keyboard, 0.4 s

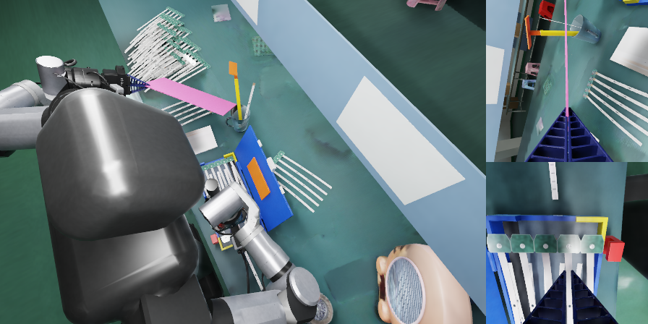R -51 897 165, 3 100 -7, -92 0 -40, 9. L -357 697 639, 84 45 31, -25 82 -51, 3. Camera 969, 0 91 42, 100 0 0

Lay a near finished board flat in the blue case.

R> d1 f4 s1 x9 L> x3
